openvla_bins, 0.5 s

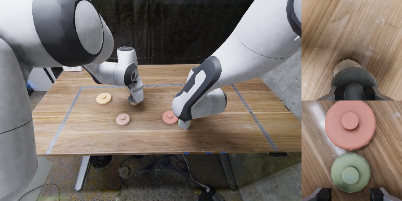R 186 88 703, 2 70 72, 48 -64 61, 43. L -100 -24 809, 2 70 71, 50 61 -61, 21. Camera 629, -1 -69 -72

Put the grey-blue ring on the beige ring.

128 128 128 128 128 128 143 128 128 129 128 128 128 0
